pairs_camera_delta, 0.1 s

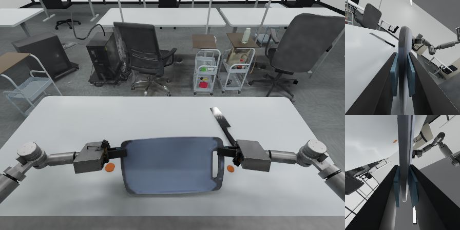R 186 136 630, -98 -7 19, -20 25 -95, 11. L -188 141 631, 98 -8 19, 20 25 -95, 11. Base. Camera 729, 0 -69 -73

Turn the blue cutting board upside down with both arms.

R: position x=+0 y=+2 z=+9 rotation rx=-4.4 ry=+1.7 rz=+1.2 grip=-5 | L: position x=+0 y=+2 z=+8 rotation rx=-4.5 ry=-1.8 rz=-1.1 grip=-4 | base forward=+0 left=+0 turn_left=+0.0
